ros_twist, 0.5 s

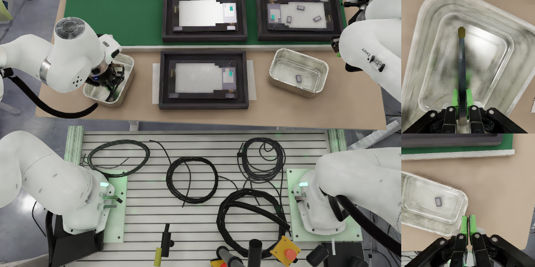R 381 -425 160, 17 0 -99, 0 -100 0, 1. L 330 318 30, 5 1 -100, 4 -100 0, 8. Camera -144 10 973, 31 0 -95, 0 -100 0

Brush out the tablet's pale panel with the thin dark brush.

right_twist: {linear: {x: 0.000, y: 0.000, z: 0.000}, angular: {x: 0.00, y: 0.00, z: 0.00}}
right_gripper: {position: 0.000}
left_twist: {linear: {x: 0.000, y: 0.000, z: -0.021}, angular: {x: 0.00, y: 0.00, z: 0.00}}
left_gripper: {position: 0.000}
